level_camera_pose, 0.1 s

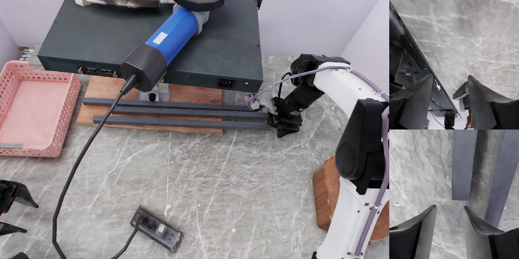R 287 669 410, -34 94 -4, -2 4 100, 34. L -330 598 131, 10 100 -3, 17 1 98, 47. Camera 700, 5 86 51, 100 -6 0
R572667353466594496498504600034 L418649283510600497517501598047

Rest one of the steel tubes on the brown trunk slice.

R570668357466594499501501600034 L418649283509600497517501598048
